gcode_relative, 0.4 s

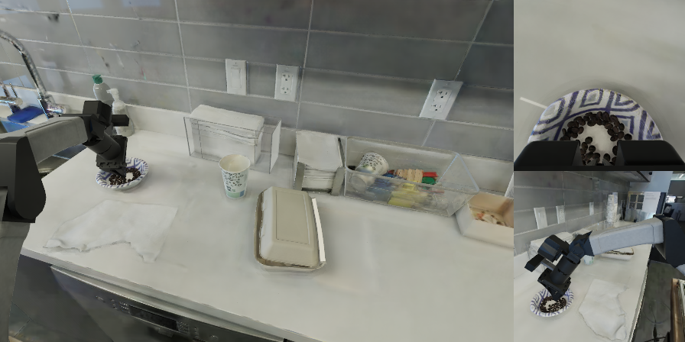R 538 221 34, 53 21 -82, 37 -93 0, 6. Camera 53 -374 564, 75 24 -62, 32 -95 2

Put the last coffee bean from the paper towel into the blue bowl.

G91 G1 X-0.2 Y0.4 Z-0.2 A0.0 B0.0 C0.0 S1.6
